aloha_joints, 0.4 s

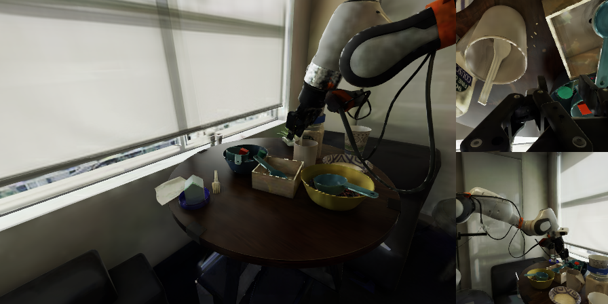R joints -17 1 17 -114 -6 137 15, 653 -9 152, 38 -5 -92, 17 99 1, 41. Camera 373 545 350, 69 -62 -38, -69 -72 -8
[-0.301, 0.020, 0.305, -1.994, -0.113, 2.399, 0.259, 0.46]

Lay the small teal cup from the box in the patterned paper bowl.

[-0.223, 0.222, 0.334, -1.719, -0.193, 2.156, 0.390, 0.46]
